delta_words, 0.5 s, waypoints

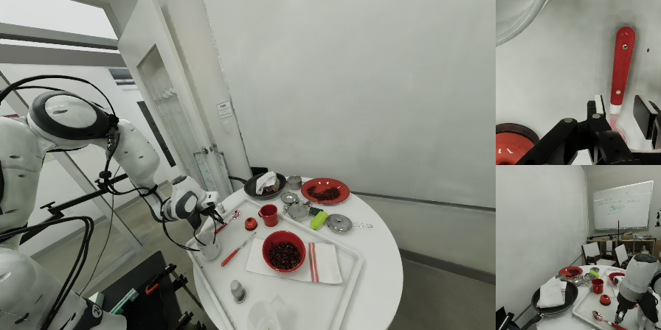R -293 538 585, 19 96 19, -68 -1 73, 29. Camera 592, -10 38 92, 97 25 0

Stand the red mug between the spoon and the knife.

R right 191 up 73 near 36 tipnear 7 tipleft 7 open 13
